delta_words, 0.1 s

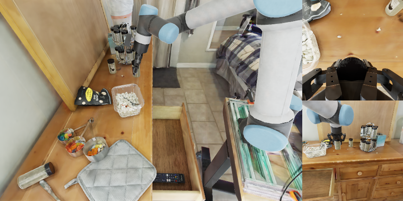R -85 425 714, -26 97 0, 1 1 100, 41. Camera 539, 0 69 73, 100 0 0

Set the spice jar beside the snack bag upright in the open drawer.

R right 77 up 4 near 59 close 40
